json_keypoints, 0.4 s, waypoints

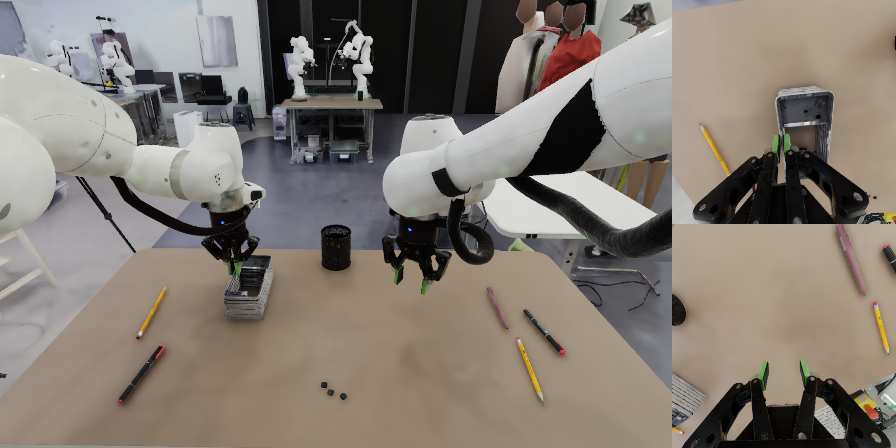R 547 -160 108, 0 0 -100, -57 -82 0, 51. L 650 245 72, 1 2 -100, -1 -100 -2, 5. Camera -104 -9 585, 89 1 -46, 1 -100 0
{"right": {"points": [546.9, -159.8, 227.8, 567.4, -130.8, 107.9, 526.9, -188.6, 107.8]}, "left": {"points": [647.9, 242.9, 192.3, 649.5, 232.4, 72.1, 649.8, 257.5, 72.6]}}

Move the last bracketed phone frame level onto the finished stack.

{"right": {"points": [546.2, -159.6, 228.0, 566.8, -131.0, 108.0, 526.6, -188.6, 107.9]}, "left": {"points": [647.7, 242.8, 194.3, 649.4, 226.0, 74.0, 649.7, 263.9, 74.7]}}
